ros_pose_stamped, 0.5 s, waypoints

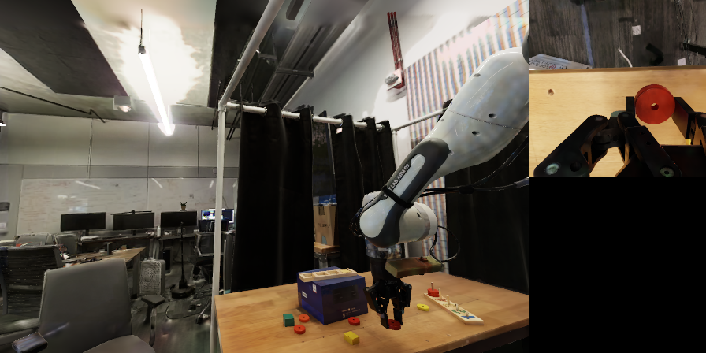R 380 -43 75, 0 0 -100, 17 99 -1, 36. Camera -63 498 392, 91 -40 14, -39 -92 -4
pose: {position: {x: 0.3802, y: -0.0433, z: 0.0754}, orientation: {x: -0.086, y: -0.996, z: 0.002, w: 0.001}}
gripper: {position: 0.0358}

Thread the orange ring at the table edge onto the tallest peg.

pose: {position: {x: 0.3804, y: -0.0421, z: 0.0738}, orientation: {x: -0.088, y: -0.996, z: 0.000, w: 0.001}}
gripper: {position: 0.0000}
